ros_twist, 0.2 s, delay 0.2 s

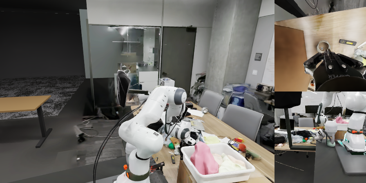R 454 272 124, -9 -8 -99, 16 98 -9, 7. Camera -202 -659 1029, 26 92 -28, 96 -27 0

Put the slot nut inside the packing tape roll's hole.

twist: {linear: {x: 0.000, y: 0.000, z: -0.002}, angular: {x: 0.00, y: 0.00, z: 0.00}}
gripper: {position: 0.000}
